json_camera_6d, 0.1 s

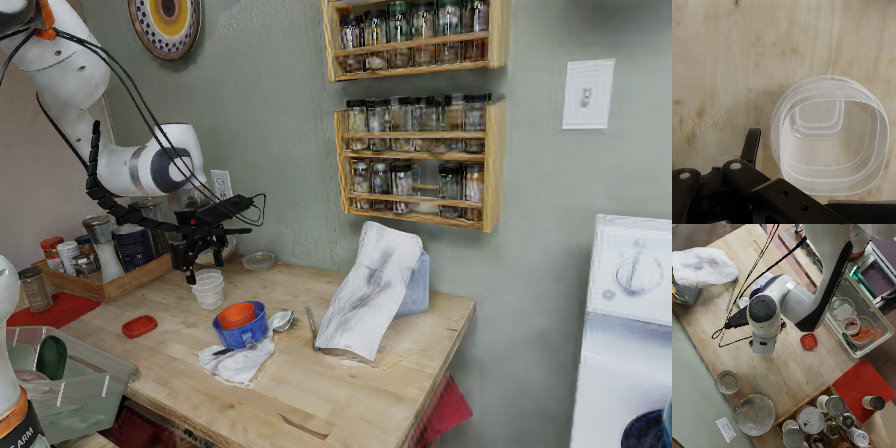R -301 119 986, 9 94 33, -45 33 -83, 88. Camera 496, -9 -94 -33
{"arm": {"position": [-0.301, 0.119, 0.986], "rotation": [0.890, 0.073, -0.450, -0.447, 0.333, -0.830], "gripper": 0.088}}

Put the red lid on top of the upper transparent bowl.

{"arm": {"position": [-0.302, 0.109, 0.982], "rotation": [0.890, 0.077, -0.449, -0.448, 0.332, -0.830], "gripper": 0.088}}
